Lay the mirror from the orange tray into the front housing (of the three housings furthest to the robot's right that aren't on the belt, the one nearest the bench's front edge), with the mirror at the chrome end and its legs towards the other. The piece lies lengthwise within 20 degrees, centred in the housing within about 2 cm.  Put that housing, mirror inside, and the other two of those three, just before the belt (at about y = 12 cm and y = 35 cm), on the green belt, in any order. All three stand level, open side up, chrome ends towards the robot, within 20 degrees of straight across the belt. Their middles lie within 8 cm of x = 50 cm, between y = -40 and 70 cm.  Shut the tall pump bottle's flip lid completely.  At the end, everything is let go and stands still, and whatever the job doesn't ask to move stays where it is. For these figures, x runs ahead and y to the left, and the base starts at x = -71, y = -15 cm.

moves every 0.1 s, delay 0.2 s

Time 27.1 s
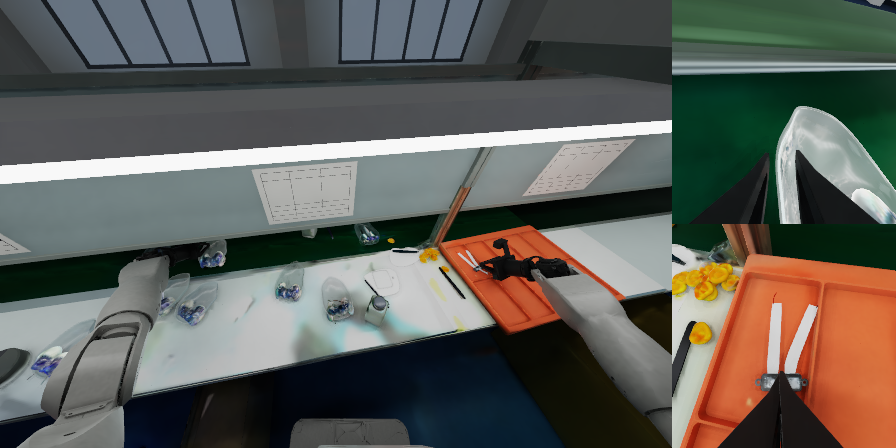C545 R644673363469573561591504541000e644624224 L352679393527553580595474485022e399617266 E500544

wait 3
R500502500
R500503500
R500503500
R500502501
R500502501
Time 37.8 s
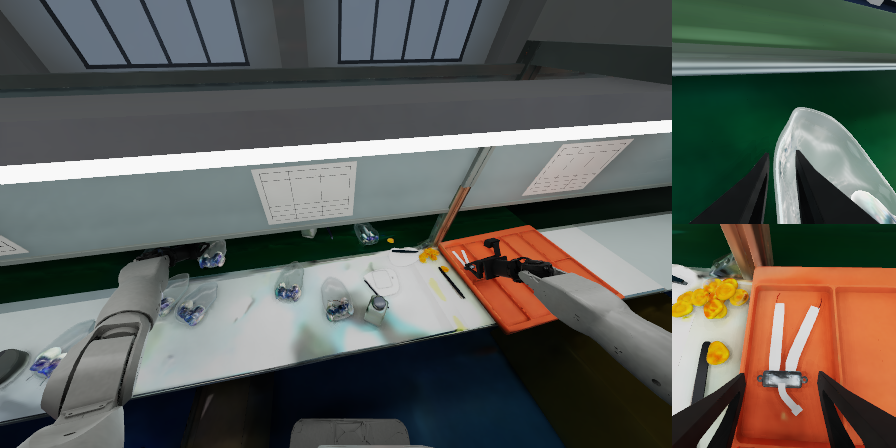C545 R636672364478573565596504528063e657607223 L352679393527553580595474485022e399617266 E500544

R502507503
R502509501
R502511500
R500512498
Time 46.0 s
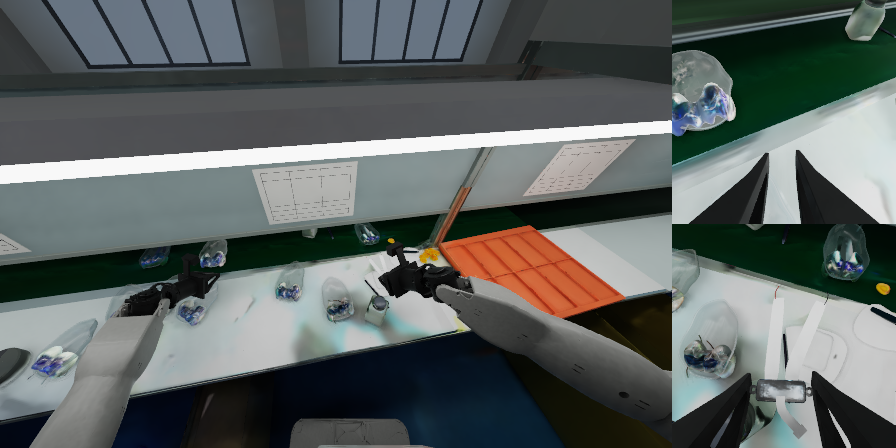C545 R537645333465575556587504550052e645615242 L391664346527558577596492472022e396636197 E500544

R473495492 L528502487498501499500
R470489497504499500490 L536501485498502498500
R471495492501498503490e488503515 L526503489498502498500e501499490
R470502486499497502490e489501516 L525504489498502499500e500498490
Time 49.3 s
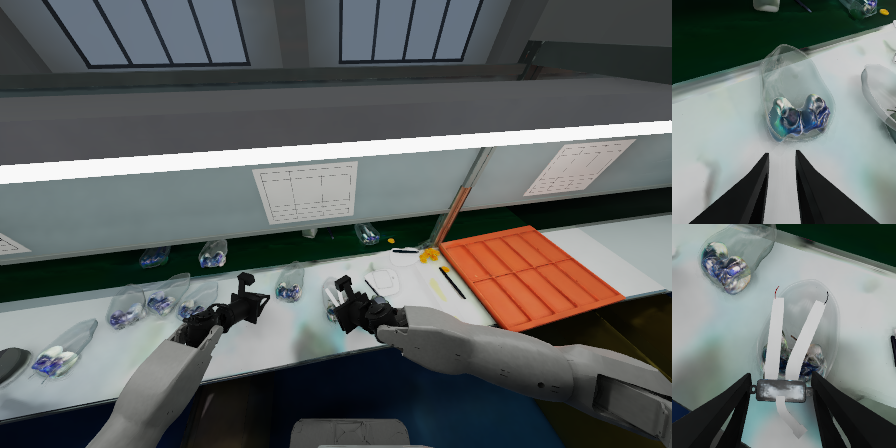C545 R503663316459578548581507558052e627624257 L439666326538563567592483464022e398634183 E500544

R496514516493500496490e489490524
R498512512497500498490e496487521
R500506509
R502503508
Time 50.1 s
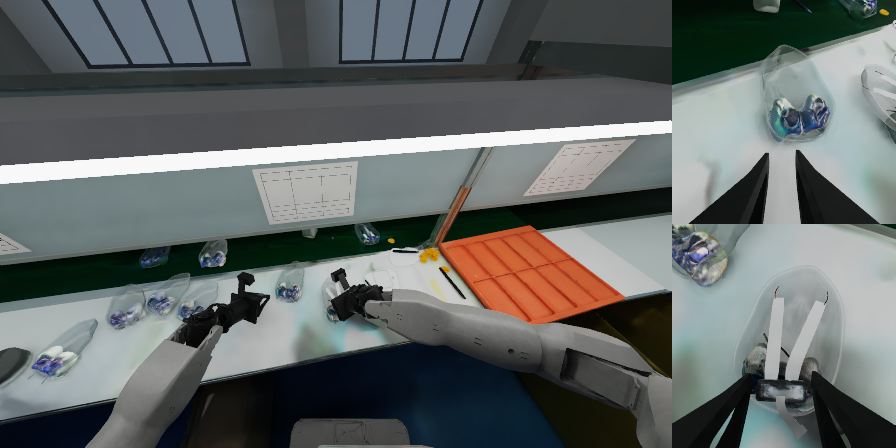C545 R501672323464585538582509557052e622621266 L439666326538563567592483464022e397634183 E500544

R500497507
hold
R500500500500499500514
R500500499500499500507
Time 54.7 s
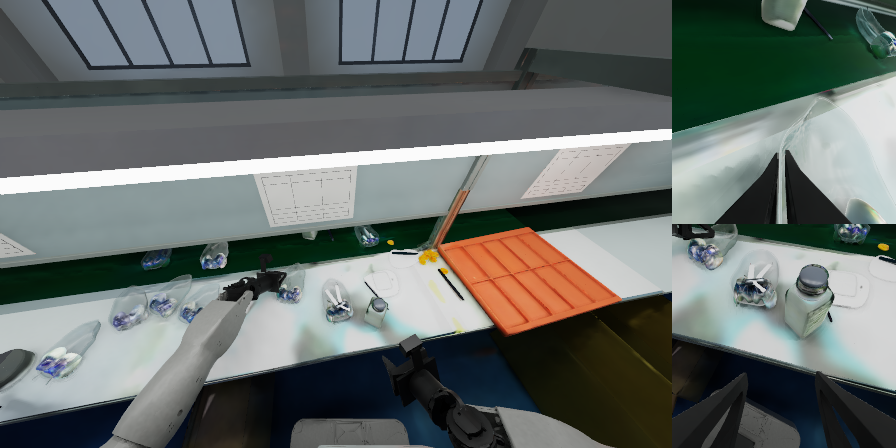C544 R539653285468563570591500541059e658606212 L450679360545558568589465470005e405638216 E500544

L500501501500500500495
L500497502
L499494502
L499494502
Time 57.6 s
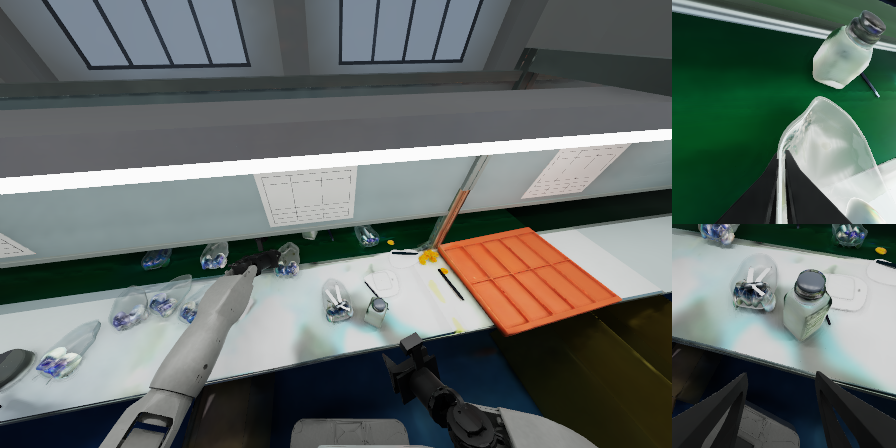C544 R539652286468562571591500541059e656608207 L439675385528558576594467491005e414639235 E500544

L492505534500493499495
L499503521500497499495
L501503517500498499495
L499506515
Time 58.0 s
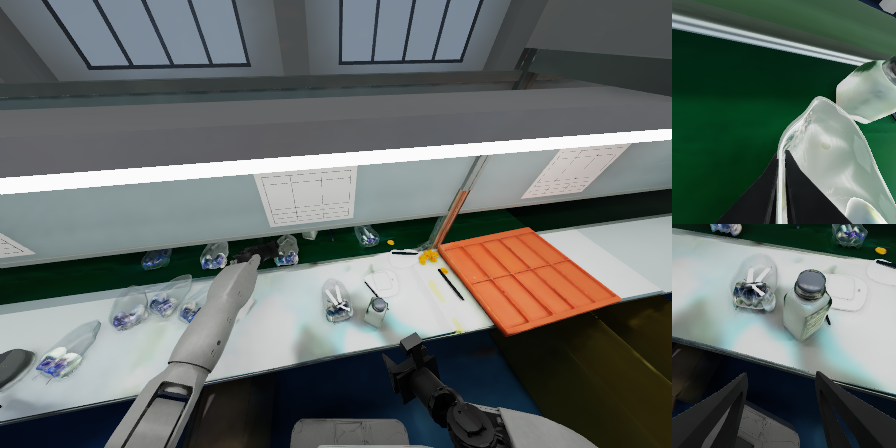C544 R539652286468562571591500541059e656608207 L435677396522558579594466499005e419639245 E500544

L498508515
L501505514500499500495
L501503511
L503503508
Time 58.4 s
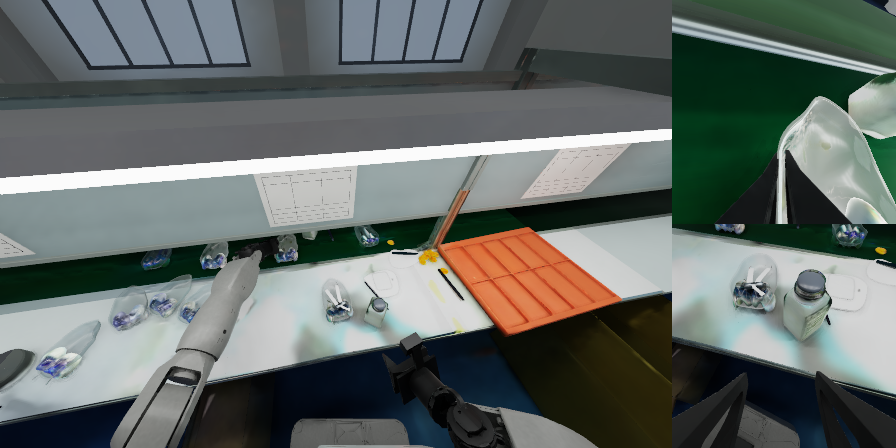C544 R539652286468562571591500541059e656608207 L433679402519559579594466502005e421637251 E500544

L502504507
L502505507
L501506507
L503504506
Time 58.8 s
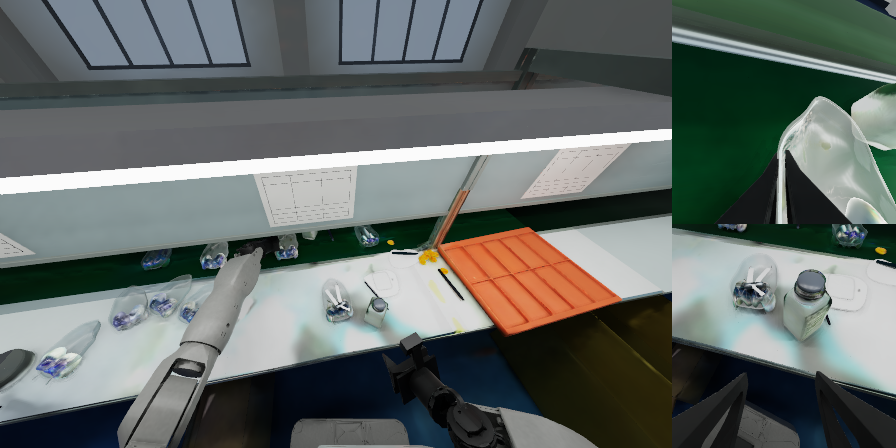C544 R539652286468562571591500541059e656608207 L432679406519558579594466503005e422636254 E500544

L504502504
L504502502
L504502500500500499518
L504503500500500500518
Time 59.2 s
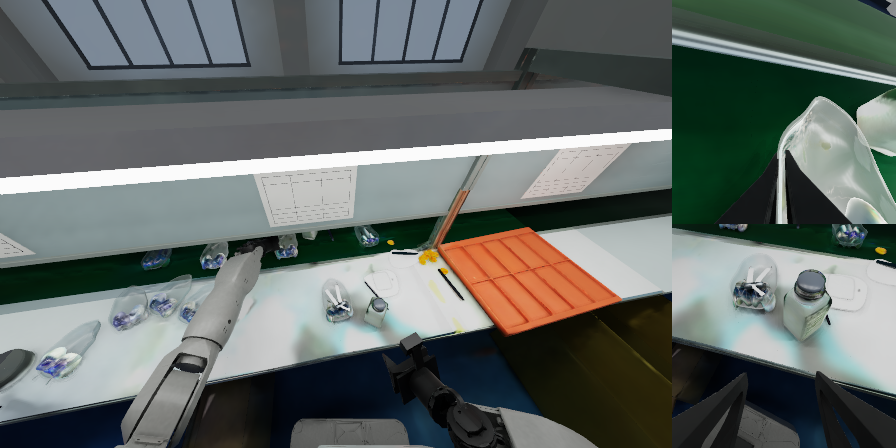C544 R539652286468562571591500541059e656608207 L432680407518558579594466503005e423635256 E500544

L504503500500500500515
L504504499
L503503500
L502503500
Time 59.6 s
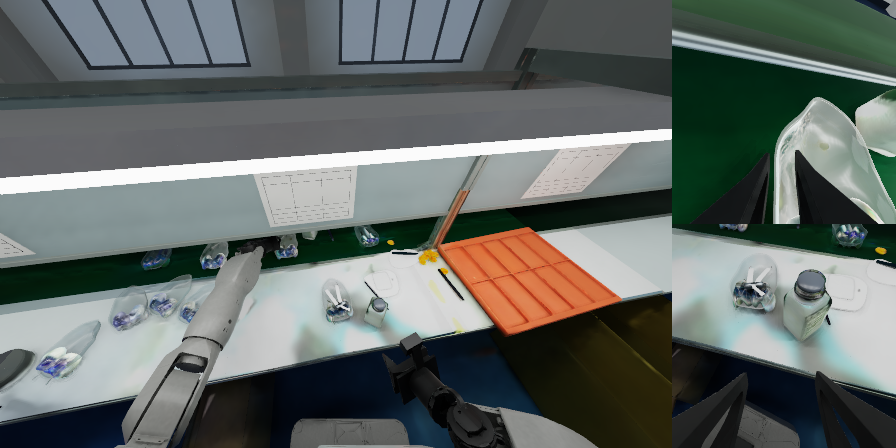C544 R539652286468562571591500541059e656608207 L432680407519558579594466503022e423635256 E500544

L500502500
L499502499
L498502499
L498501500
L498501500
L498501500
L498502499
L498502499
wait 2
L498496496502500500500
L496491492504499500500
L493491482505498502500
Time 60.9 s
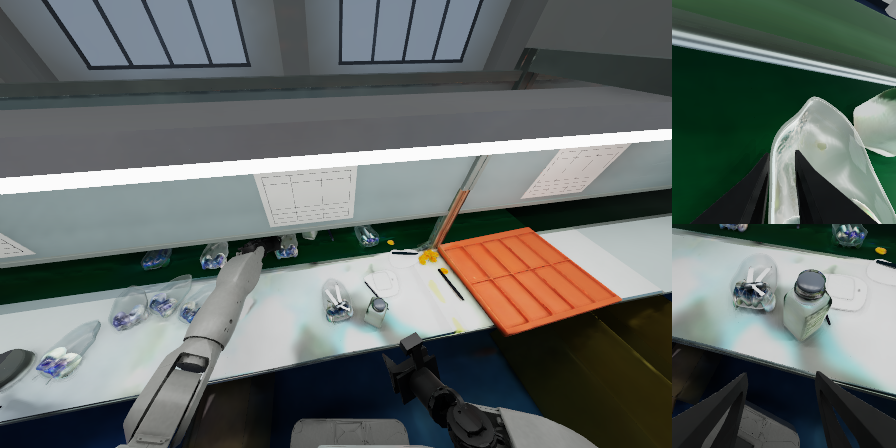C544 R539652286468562571591500541059e656608207 L433680408519558579594466503022e424636256 E500544

L491492475504498505500
L492498466502499508500
L493502461500500510500
L495503459500500509500
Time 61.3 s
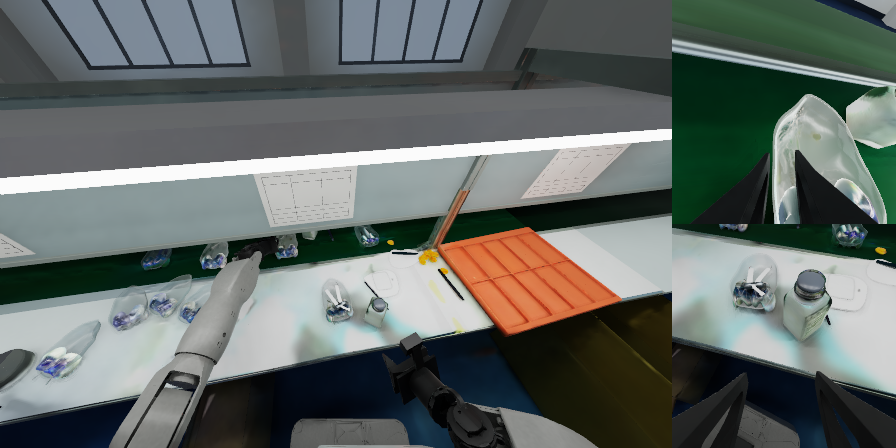C544 R539652286468562571591500541059e656608207 L431675401515554583595469502022e420638247 E500544

L497503459499501508500
L499503471499501505500
L500503471499500505500e496505472
L500500467500500506500e496505468
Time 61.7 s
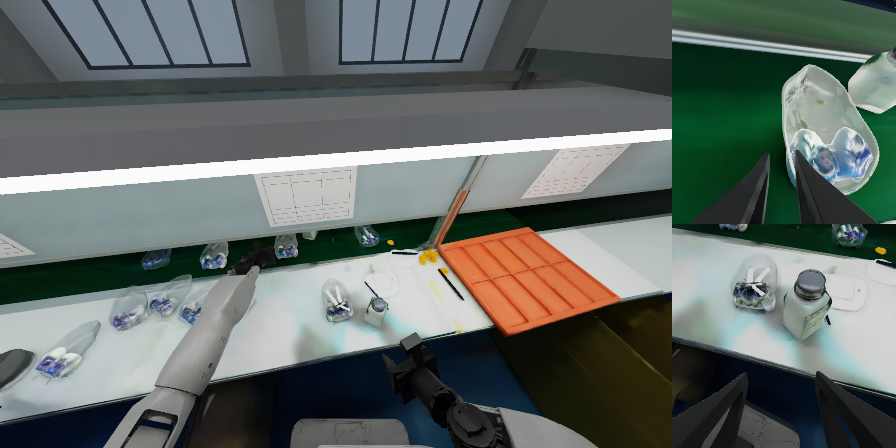C544 R539652286468562571591500541059e656608207 L430674388509554584598479502022e415640234 E500544

L502501472500500504500
L507508469498501503500
L506504466499500505500
L505500472500501504500
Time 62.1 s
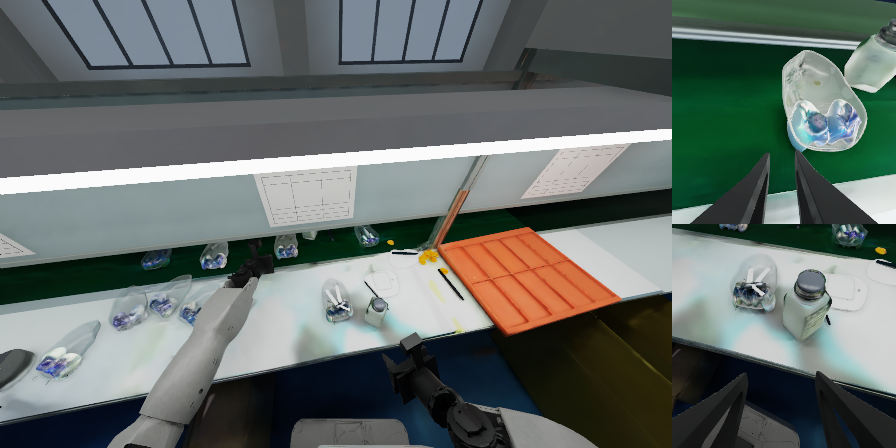C544 R539652286468562571591500541059e656608207 L430673378506554584599486502022e413641224 E500544

L511502473
L518499474499501499500
L525494471499502498500
L518499479
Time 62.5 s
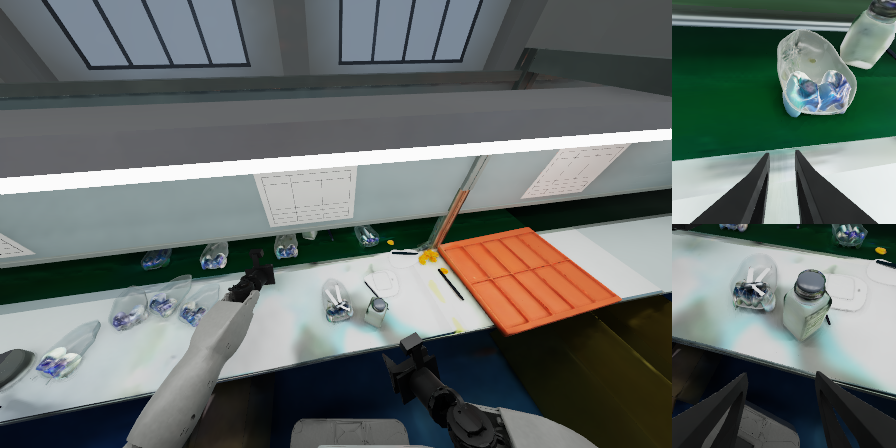C544 R539652286468562571591500541059e656608207 L433674366503555583600491502022e412642214 E500544

L519501479499502499500
L523498477
L528496472499502498500
L522501479499502498500
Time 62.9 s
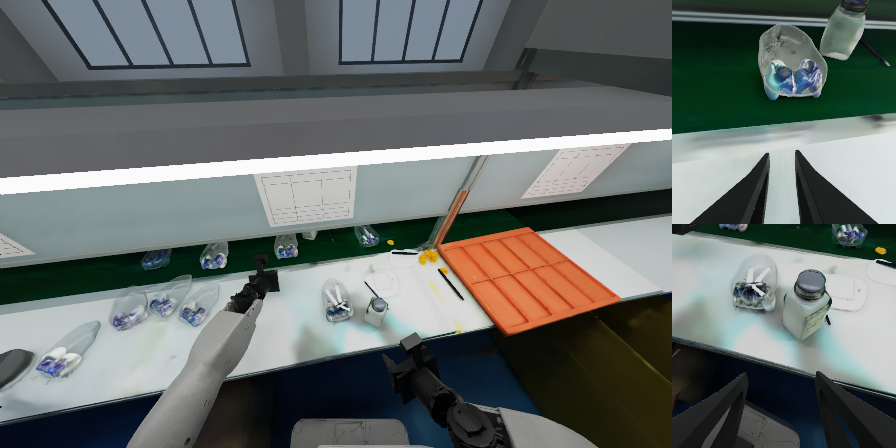C544 R539652286468562571591500541059e656608207 L440671358506555583599490500022e413642207 E500544

L521501479499502498500
L522498476
L528496471499502498500e512504476
L521500479
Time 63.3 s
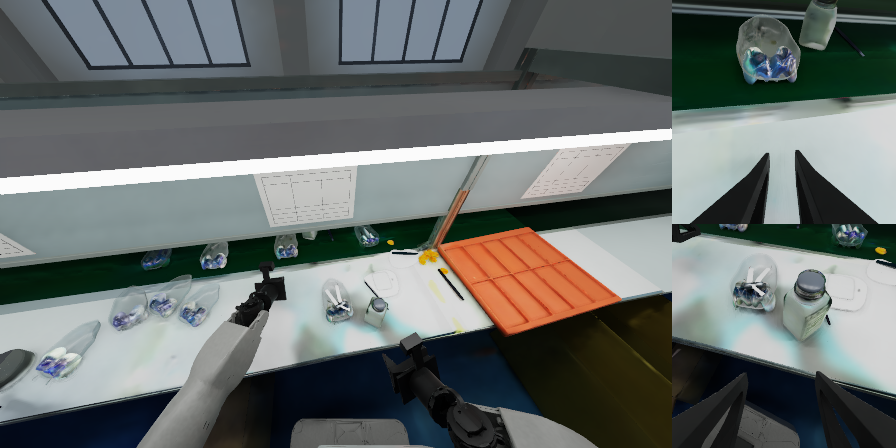C544 R539652286468562571591500541059e656608207 L449670349509556583599488498022e414642200 E500544

L521501479
L523496477499501498500
L527495472499502498500
L522500479499502498500
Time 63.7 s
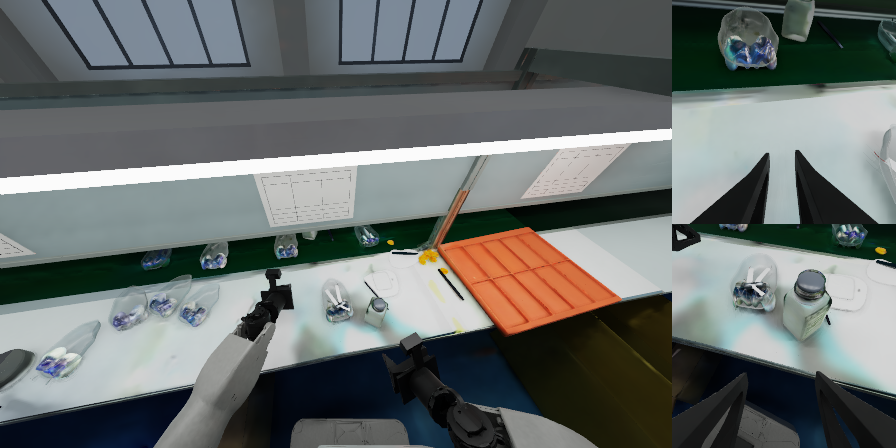C544 R539652286468562571591500541059e656608207 L456669342511556582599486496022e418643194 E500544

L520501479499502498500
L521497477
L526495473499501499500
L523499479499502498500
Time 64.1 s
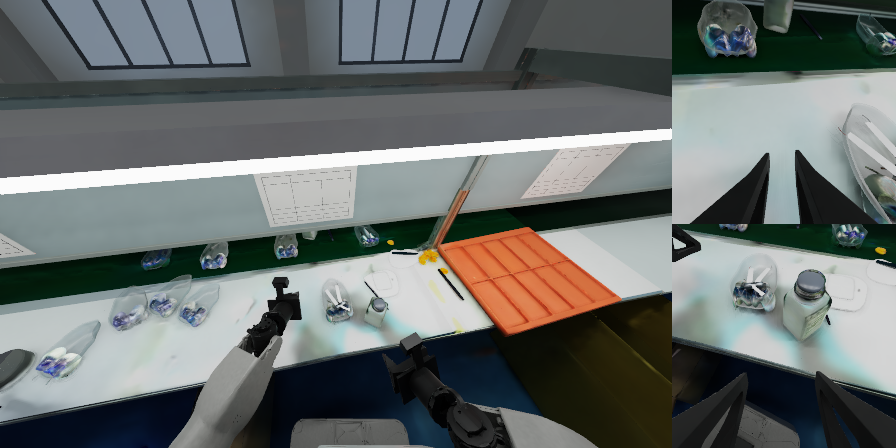C544 R539652286468562571591500541059e656608207 L465667333514557581599484494022e420642187 E500544

L520498480499502498500
L520496478
L524495474500501498500
L522499479499502497500
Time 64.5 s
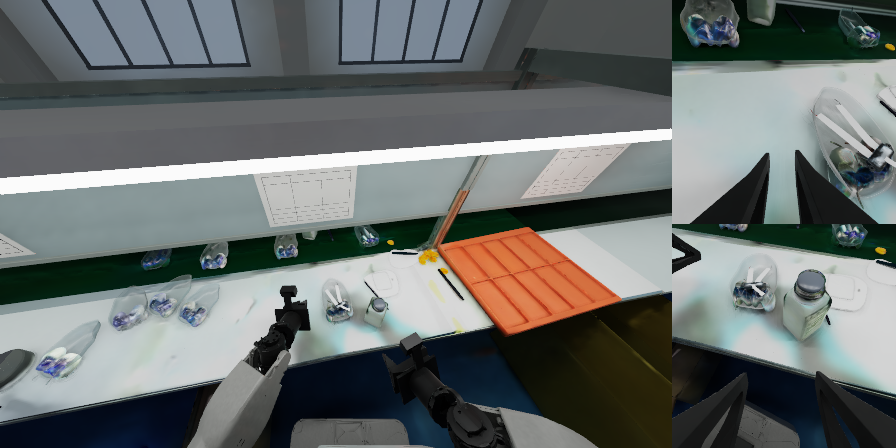C544 R539652286468562571591500541059e656608207 L474665324516557581598483493022e422642181 E500544

L515499484
L512497487
L513497487500501499500
L514499487
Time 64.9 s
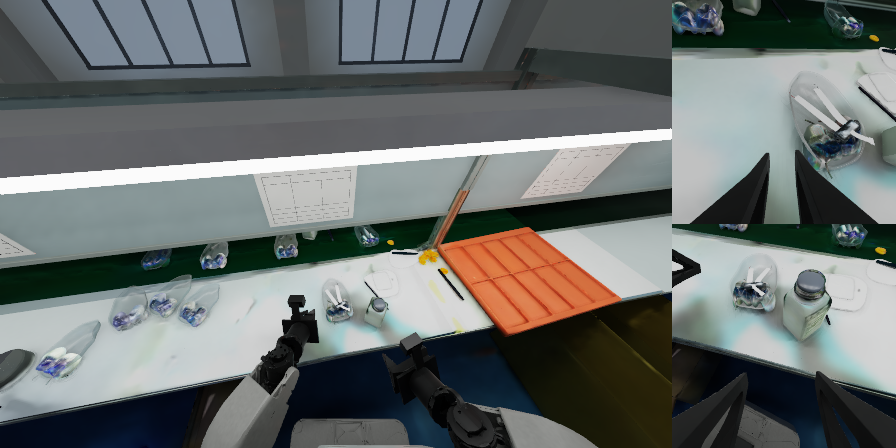C544 R539652286468562571591500541059e656608207 L481664317518558580598481491022e424640176 E500544

L509499490
L507498493
L507499494
L506500494500500499500
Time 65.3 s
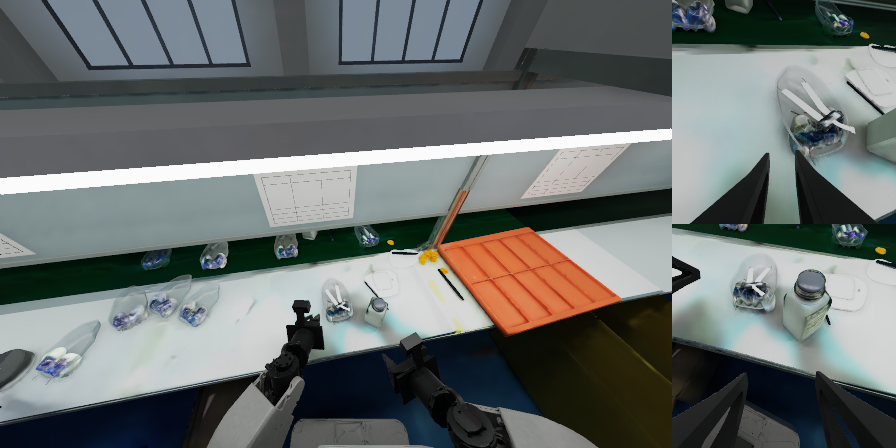C544 R539652286468562571591500541059e656608207 L485663312520558579598481490022e425640173 E500544

L506499494
L506499494
L505500496
L503500498
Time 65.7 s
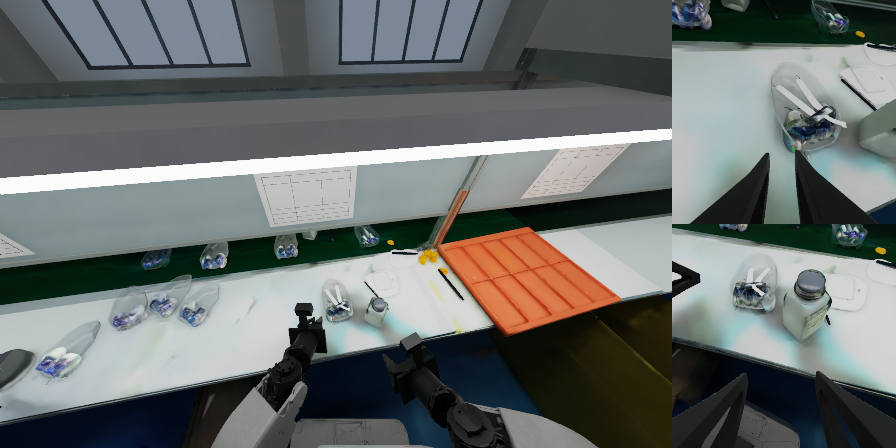C544 R539652286468562571591500541059e656608207 L487663310520558579597480489022e425640171 E500544

hold
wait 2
L499504512500500497500
L497507524500500496500
L495508535501500495500
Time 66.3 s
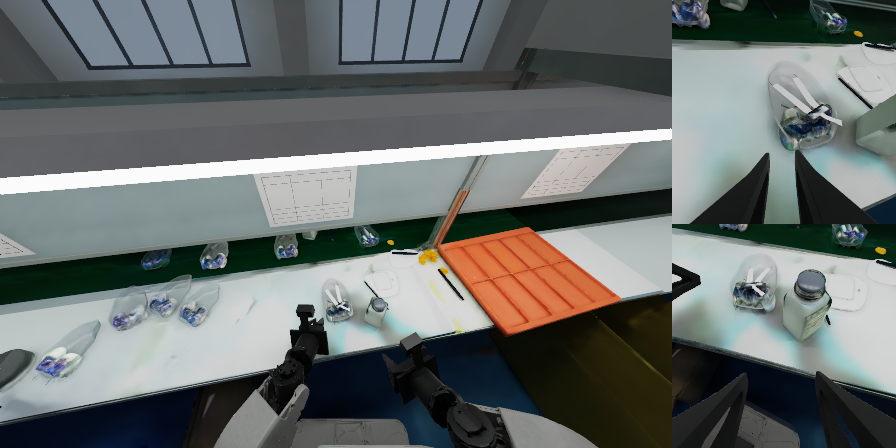C544 R539652286468562571591500541059e656608207 L488663310521558579597479489022e426640172 E500544

L493508540502499495500
L495508536502499495500
L495508535501499496500
L495508536501500495500
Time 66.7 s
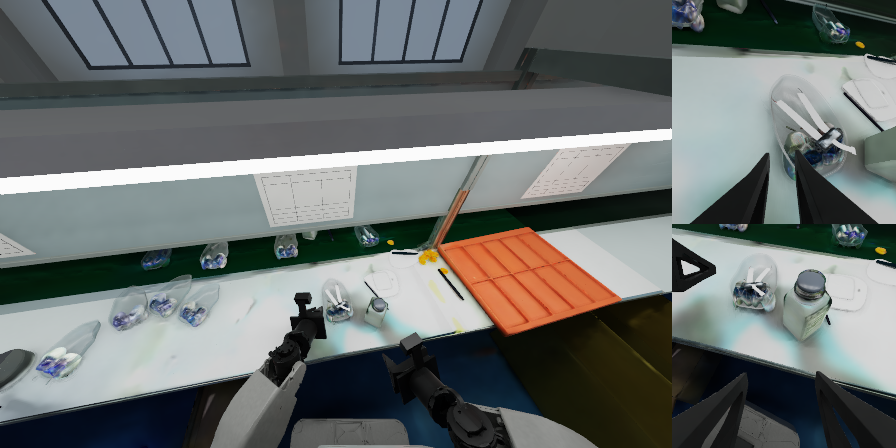C544 R539652286468562571591500541059e656608207 L487666321524556580596473489022e428643180 E500544

L495507532501499496500
L499508532e512510525
L506510531
L507507522
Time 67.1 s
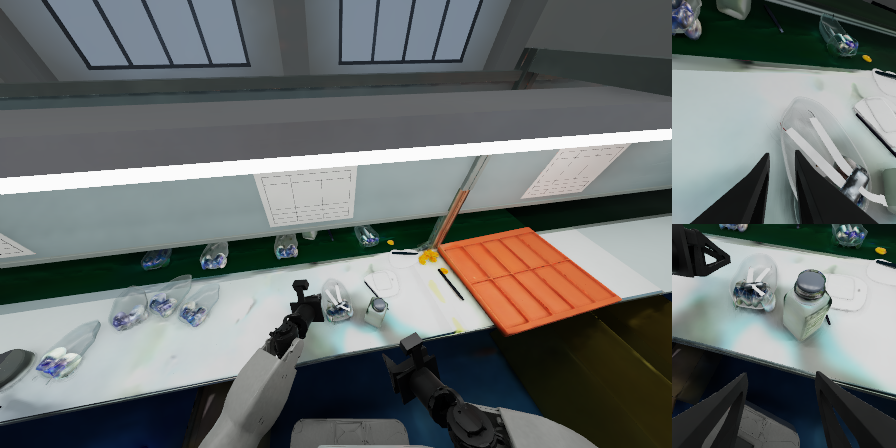C544 R539652286468562571591500541059e656608207 L485669334526554580594469490022e430647189 E500544

L505507516
L506513510
L504513507
L504509505
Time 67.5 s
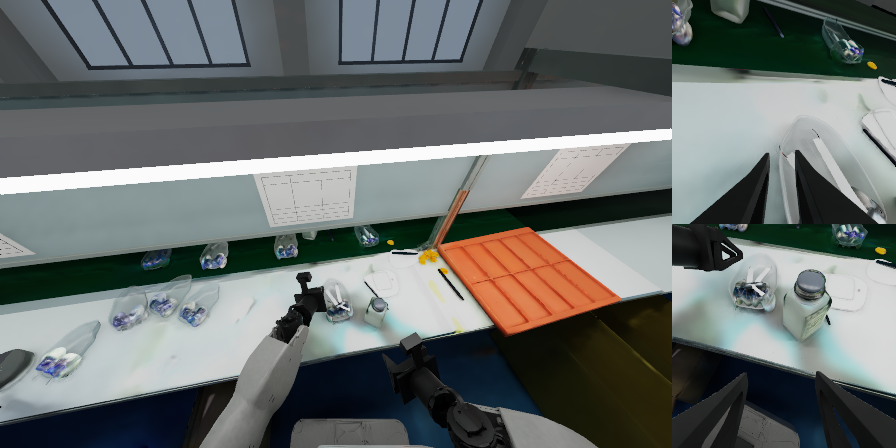C544 R539652286468562571591500541059e656608207 L487672341526553581594468491022e434649196 E500544

L503508504
L504506504
L503506502
L501502501
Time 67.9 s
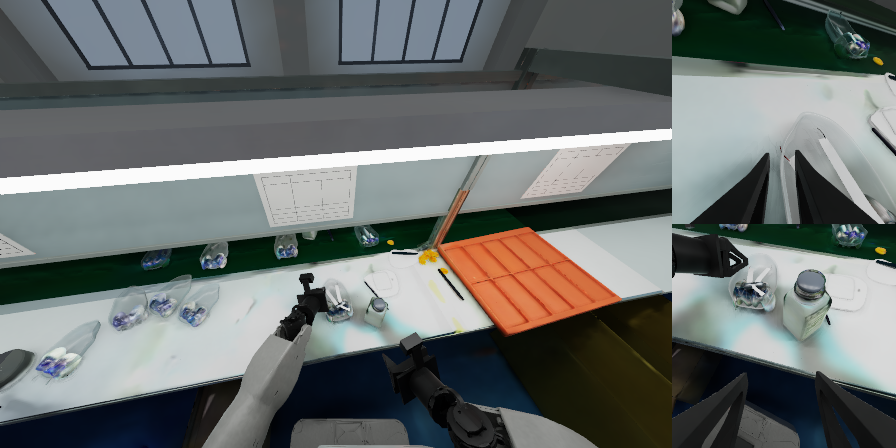C544 R539652286468562571591500541059e656608207 L488676343526553580594468491022e435649197 E500544

hold
L500500501500501499489
L500501501500501499489
L500501501500500500494
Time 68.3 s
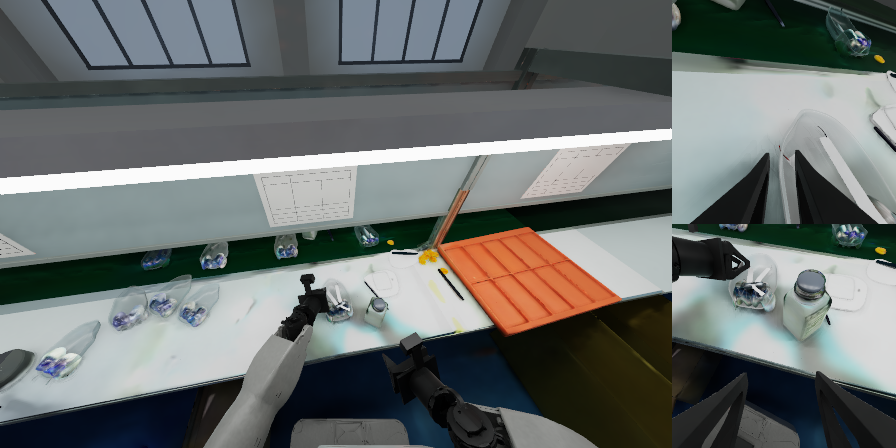C544 R539652286468562571591500541059e656608207 L489677343526553580594468491019e435650197 E500544

hold
hold
hold
L500501500500500500490
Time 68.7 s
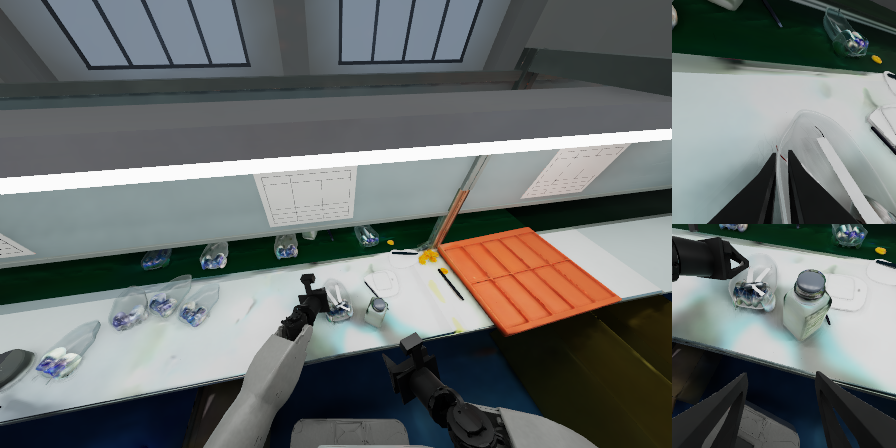C544 R539652286468562571591500541059e656608207 L489677343527553580594467490010e435650198 E500544

L500501500500500500490
L500501500500500500492
L500501500500500500492
L499501500500500500492
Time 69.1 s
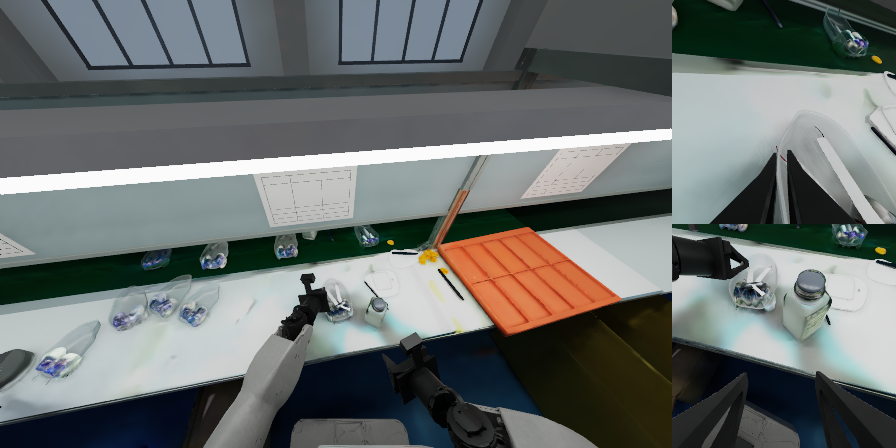C544 R539652286468562571591500541059e656608207 L489677343527553580594467490008e435650198 E500544

L498497501
L497493501
L493491502
L490490502501498500492
L492495501e502501497
L496499500
L500502498
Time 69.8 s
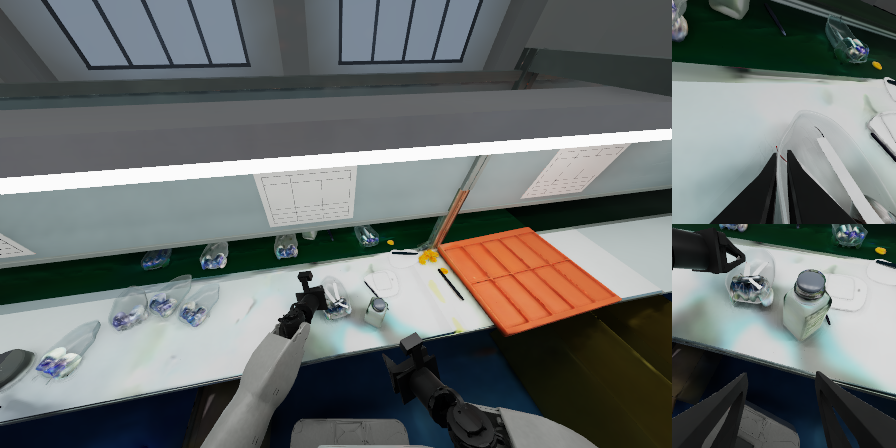C544 R539652286468562571591500541059e656608207 L486674344526553581594467491008e435650198 E500544

L502502498
L502501499
L502501499
L501501499
hold
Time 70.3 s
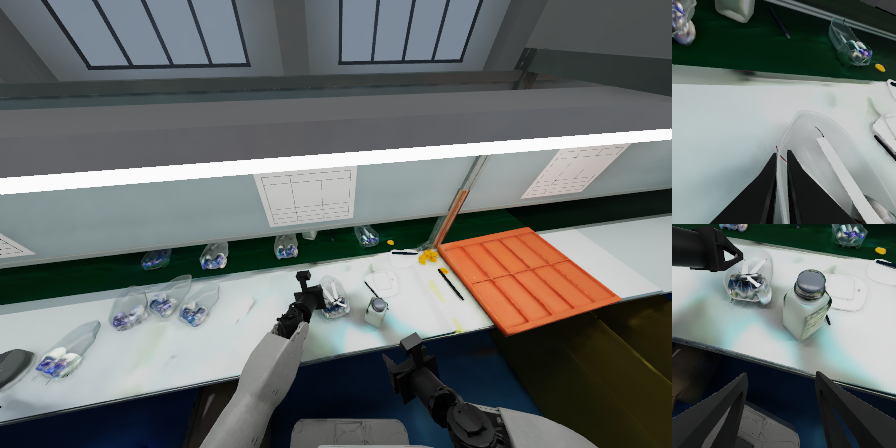C544 R539652286468562571591500541059e656608207 L485674344525553581594468492008e435650198 E500544

hold
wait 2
L488500503
L475498505500498500492
L463499508500497501492
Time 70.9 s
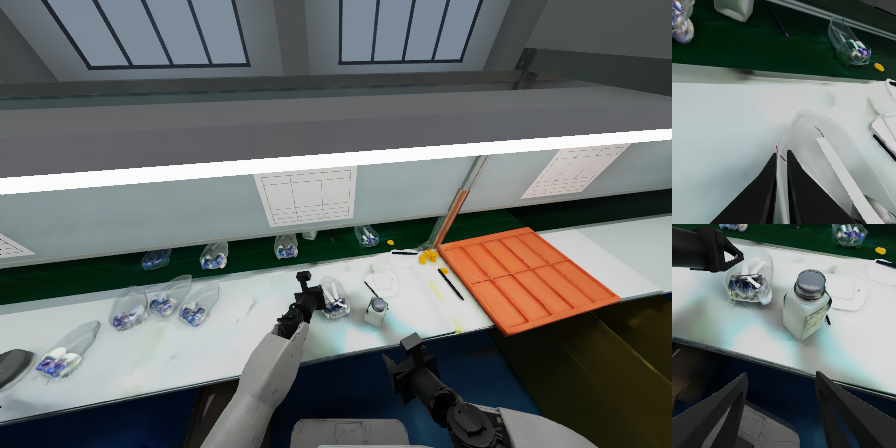C544 R539652286468562571591500541059e656608207 L485674344526553581594467492008e435649197 E500544

L461501509
L465503508499499501492
L464503509
L464503509
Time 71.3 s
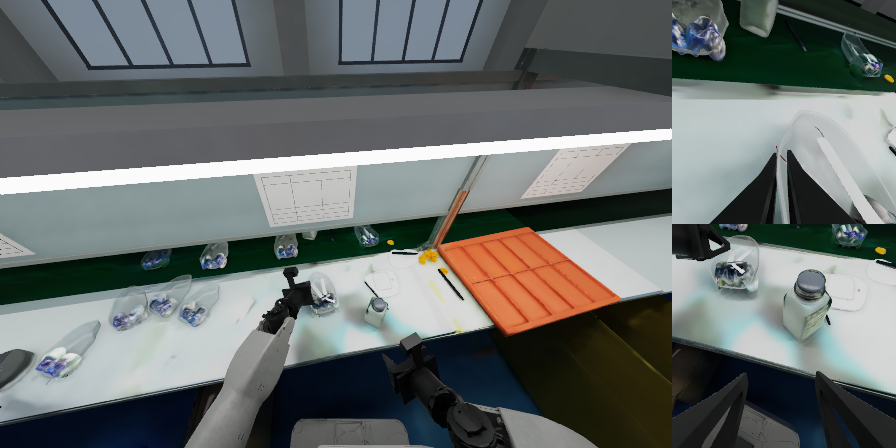C544 R539652286468562571591500541059e656608207 L475672347524552582594467494008e431649198 E500544

L465502510500499500492e487497505
L463501512e486497507
L464501513500501500492
L467501513
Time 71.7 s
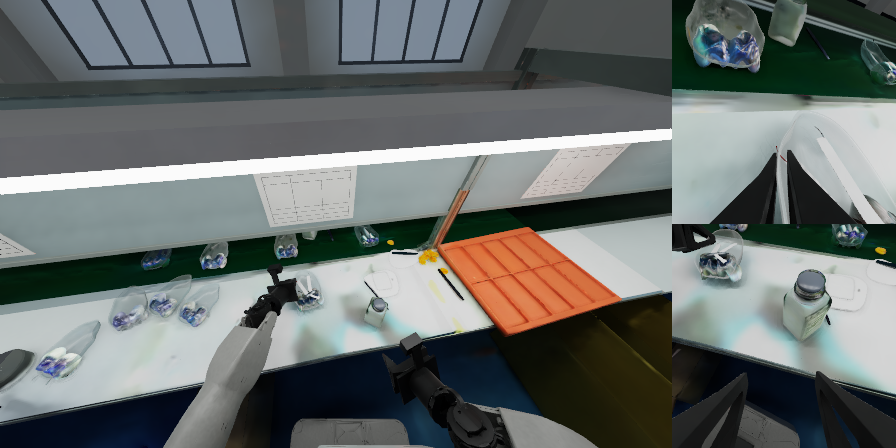C544 R539652286468562571591500541059e656608207 L459672351522552582594467495008e425647200 E500544

L461500515500502502492
L462500517
L465500516500502501492e482494514
L464500517500502501492
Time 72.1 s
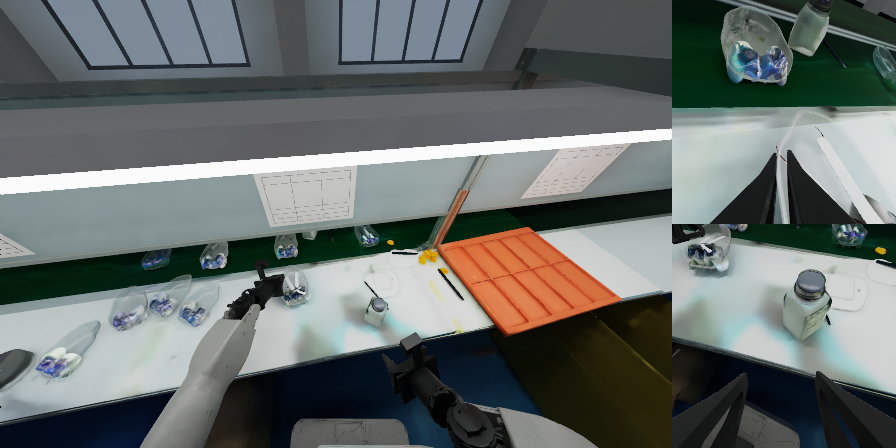C544 R539652286468562571591500541059e656608207 L449673355525552581594467493008e419645203 E500544

L465500518500503501492
L465499519501503501492
L462498521501502501492
L464498523500502501492
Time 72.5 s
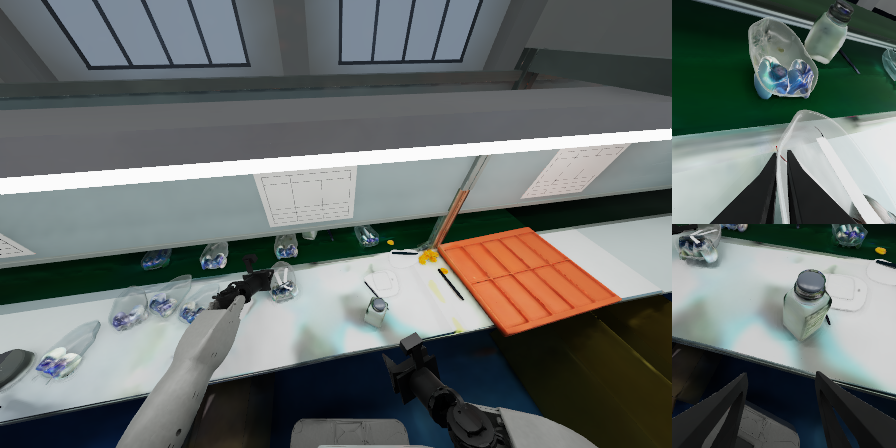C544 R539652286468562571591500541059e656608207 L437673360528553580594466489008e412642208 E500544

L467498523500502501492
L468497525501502501492
L468498527501503501492
L469498527
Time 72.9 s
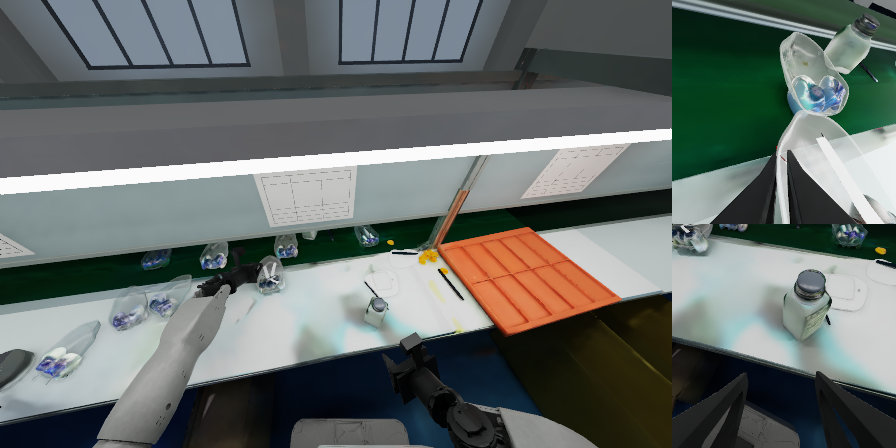C544 R539652286468562571591500541059e656608207 L423674369532553579593467485008e405637218 E500544

L469497530501501502492
L472498532
L476497533
L477497535
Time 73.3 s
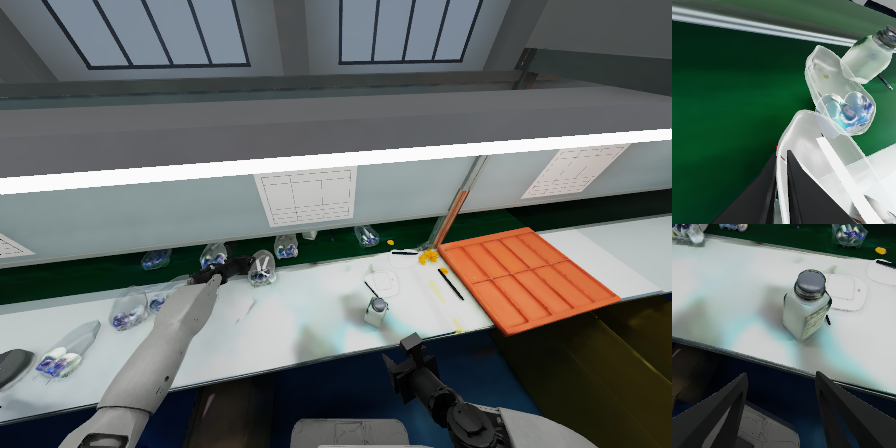C544 R539652286468562571591500541059e656608207 L413675378534554577593467482008e401633228 E500544

L478499536
L479499535
L487496524
L493498520501498500492e510499520
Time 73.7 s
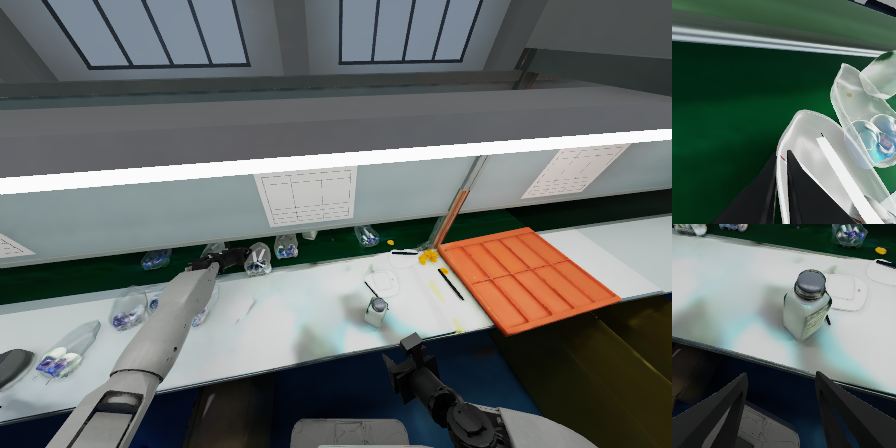C544 R539652286468562571591500541059e656608207 L405676390534554577593467482008e402630241 E500544

L497503518e512501519
L498508518500498499492
L498502517
L497500513
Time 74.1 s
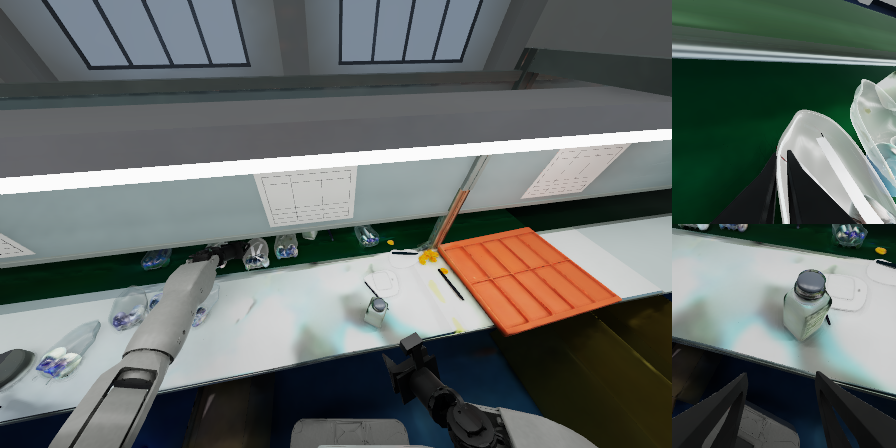C544 R539652286468562571591500541059e656608207 L402676396532554578593469483008e404629249 E500544

L497500511
L498502509
L499502509501499500492
L498502509
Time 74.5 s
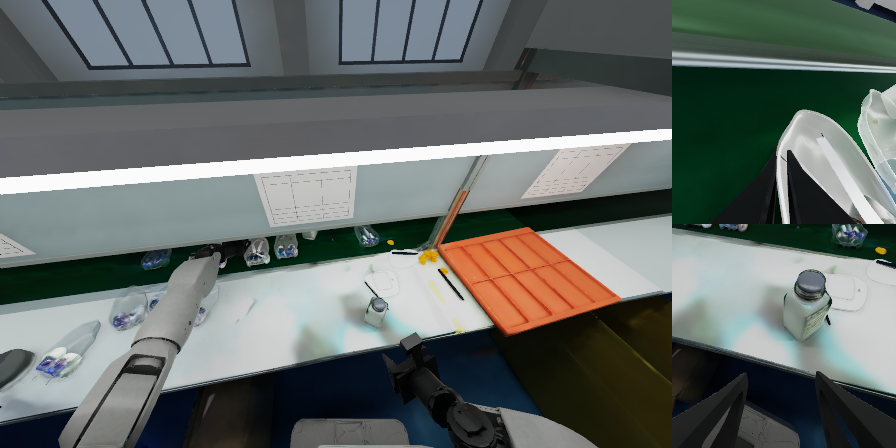C544 R539652286468562571591500541059e656608207 L401677401532553578593467484008e407628254 E500544

L499502507
L499502505
L499502502
L499501501500499501515
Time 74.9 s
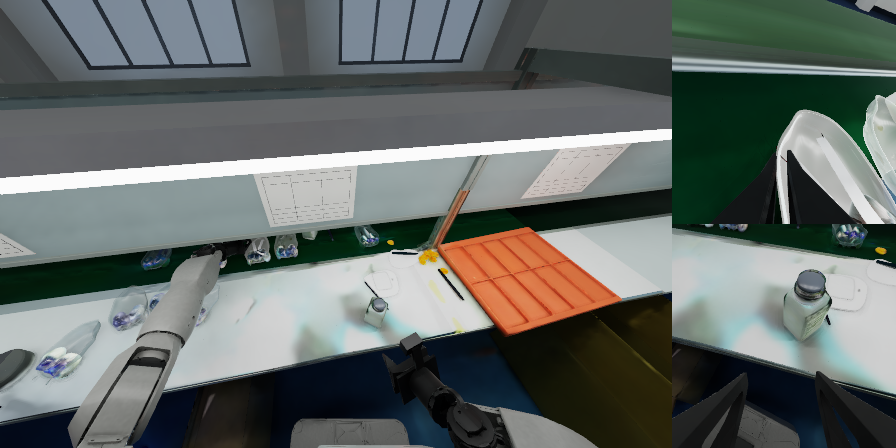C544 R539652286468562571591500541059e656608207 L400678404532553579593467484008e408627257 E500544

L500501501500499501515
L500502500500500500513
hold
hold
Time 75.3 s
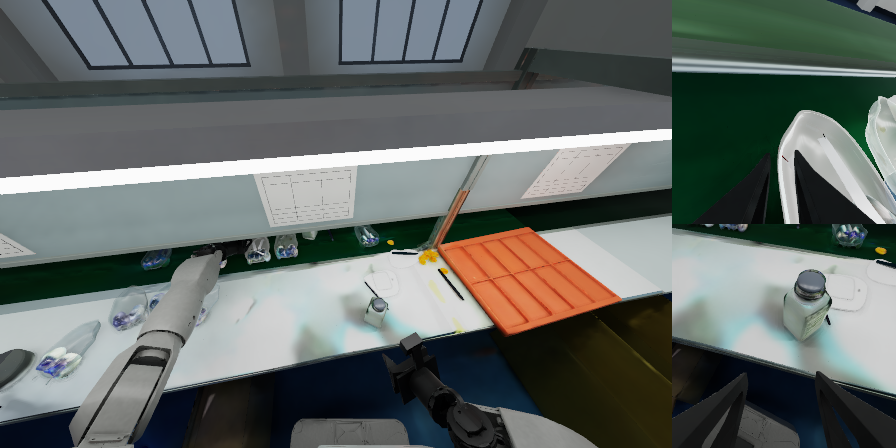C544 R539652286468562571591500541059e656608207 L400678404531553579593467485021e408627258 E500544

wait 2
L498501500
L497502501
L497501501
L498500500
hold
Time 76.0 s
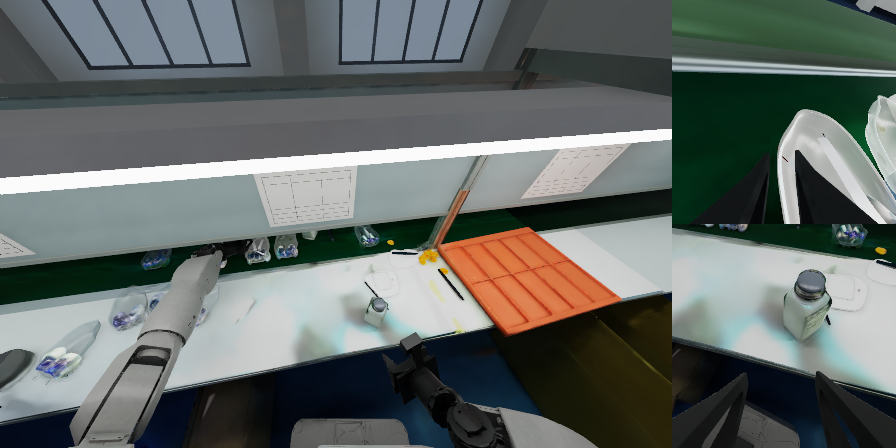C544 R539652286468562571591500541059e656608207 L400678404532553579593467485022e408627258 E500544

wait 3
L498497497502499500500
L495492494503498500500
L493491485504498503500
L490492479504497505500
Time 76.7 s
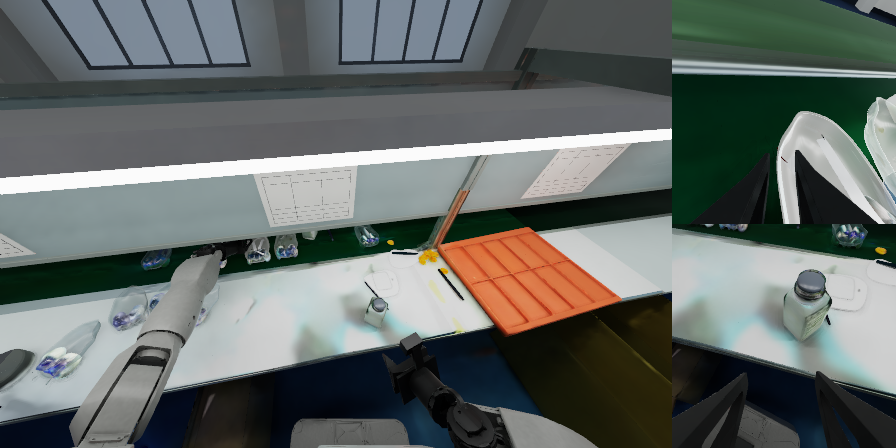C544 R539652286468562571591500541059e656608207 L400677404531551580593467485022e408627256 E500544

L492497472502496511500
L495503468500495516500
L501504464500497514500
L502505462500497510500
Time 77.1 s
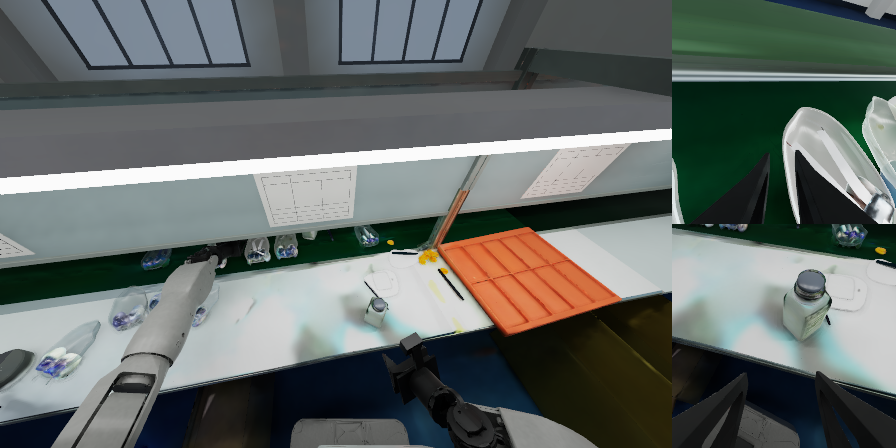C544 R539652286468562571591500541059e656608207 L397672397521550584597478489022e404630245 E500544

L500505459501497507500
L500503459501498505500
L502504459501498504500
L502503459502498503500
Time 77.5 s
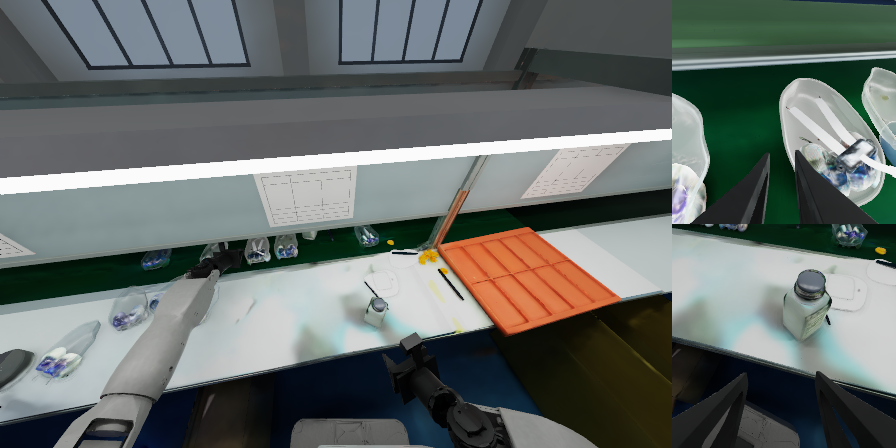C544 R539652286468562571591500541059e656608207 L398672383510551586599491493022e401633229 E500544

L505501460502498502500
L506501459502498502500e503505457
L506500468e504504466
L508499469502499501500
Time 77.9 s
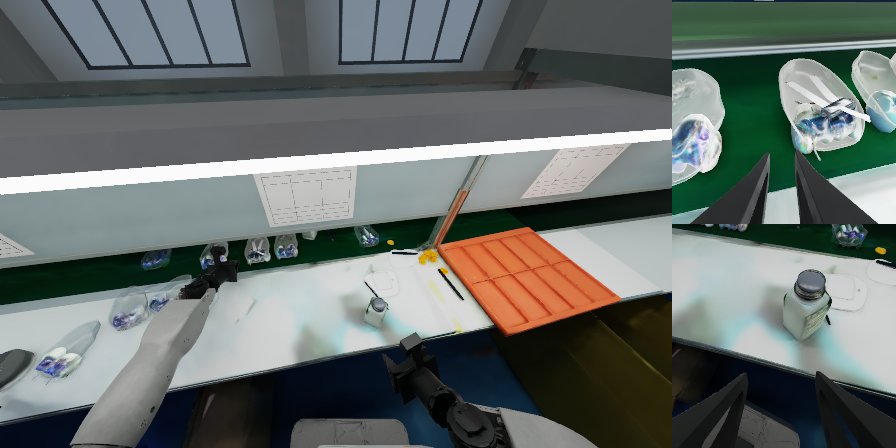C544 R539652286468562571591500541059e656608207 L398671369506548587600496496022e400634213 E500544

L512497467502499500500
L511495463502499501500
L511498461501498501500
L512497461502498500500
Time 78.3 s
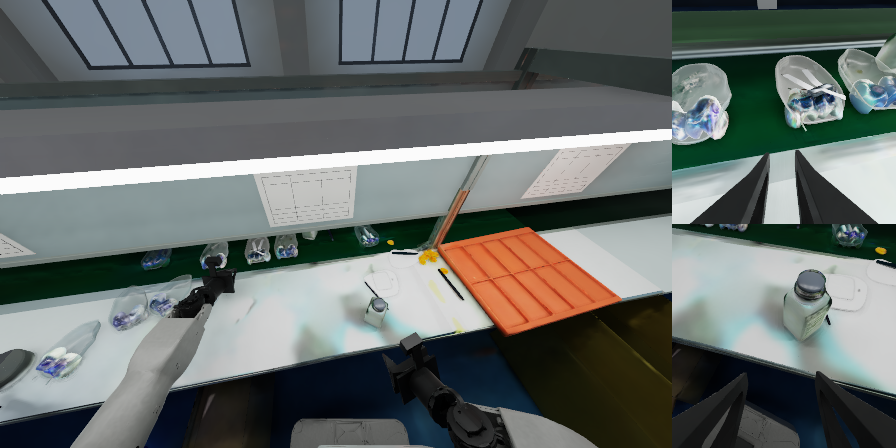C544 R539652286468562571591500541059e656608207 L401668357503545589600497498022e400634200 E500544

L512495462502499500500
L512497462502499500500
L511495462502498501500e512496461
L510496465
